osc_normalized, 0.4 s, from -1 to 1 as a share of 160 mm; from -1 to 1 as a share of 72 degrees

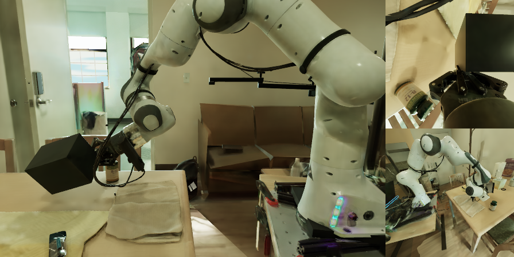R 742 -146 121, 81 34 -47, 29 47 83, 3. Camera 249 616 434, 15 -96 -22, -99 -16 2

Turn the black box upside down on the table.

[-0.001, 0.138, -0.112, 0.417, 0.200, -0.116, 0.99]
